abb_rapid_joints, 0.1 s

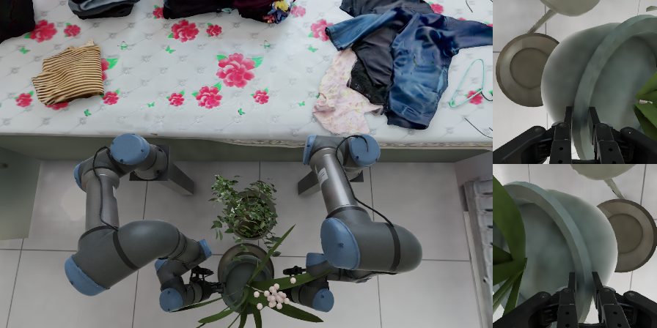R joints 86 -139 -115 -14 58 175, -520 -112 -146, 1 53 -85, 1 -85 -53, 20. L joints -238 -143 -113 4 117 -144, -520 108 -146, 1 -53 -85, -1 -85 53, 20. Camera -276 8 1126, 24 -1 -97, 0 -100 1
T_ROB_R: MoveAbsJ [86.4,-139.0,-114.8,-14.4,57.7,174.5], vmax, fine, tool0;
T_ROB_R: g_MoveTo 19.8;
T_ROB_L: MoveAbsJ [-238.0,-143.3,-112.5,3.6,117.0,-144.2], vmax, fine, tool0;
T_ROB_L: g_MoveTo 20.0;

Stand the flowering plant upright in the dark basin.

T_ROB_R: MoveAbsJ [86.2,-141.3,-113.4,-12.9,57.1,174.5], vmax, fine, tool0;
T_ROB_R: g_MoveTo 0.0;
T_ROB_L: MoveAbsJ [-238.0,-145.5,-110.9,5.2,117.6,-144.5], vmax, fine, tool0;
T_ROB_L: g_MoveTo 0.3;
